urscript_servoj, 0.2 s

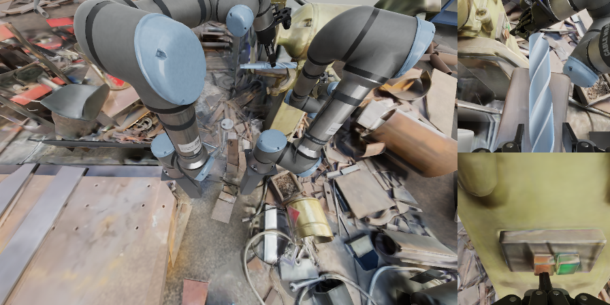R joints -125 -114 -133 22 113 -22, 450 -578 718, 76 -6 -64, -7 -100 0, 0. L joints -121 -91 -97 -65 68 56, 363 -267 962, 5 -48 -88, -100 0 -5, 42. Camera -339 8 1366, 48 -7 -88, -7 -100 4
servoj([-2.1879, -1.9810, -2.3223, 0.3798, 1.9769, -0.3812]) # right
rq_move(255) # right
servoj([-2.1108, -1.5801, -1.6870, -1.1302, 1.1803, 0.9745]) # left
rq_move(134) # left

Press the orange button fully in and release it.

servoj([-2.1867, -1.9839, -2.3216, 0.3830, 1.9764, -0.3801]) # right
servoj([-2.1053, -1.5715, -1.6806, -1.1497, 1.1792, 0.9794]) # left
rq_move(133) # left
